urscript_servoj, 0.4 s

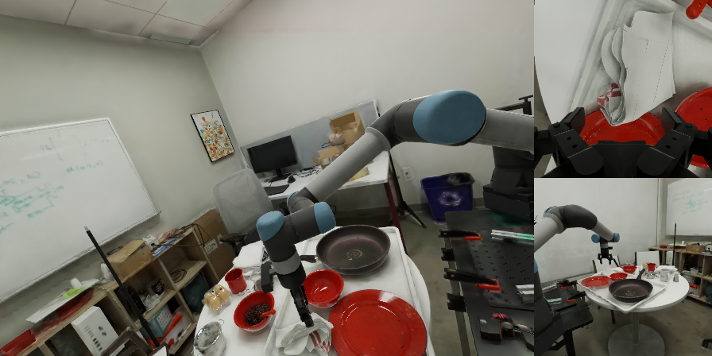R joints -179 -28 49 -110 -90 3, 835 148 140, -1 0 -100, -4 -100 0, 85. Camera 795 666 650, 2 -98 -21, -93 6 -35
servoj([-3.1255, -0.4956, 0.8584, -1.9243, -1.5679, 0.0569])
rq_move(0)

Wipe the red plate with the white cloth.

servoj([-3.1350, -0.4188, 0.8560, -2.0102, -1.5735, 0.0210])
